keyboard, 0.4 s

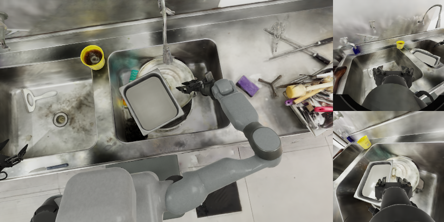R 75 1283 412, -61 74 28, 71 36 61, 47. L -658 1085 86, 20 58 79, 97 0 -25, 89. Camera 1292, 0 98 21, 100 0 0

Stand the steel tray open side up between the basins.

R> a23 f45 s12 k12 e5 l5 x6
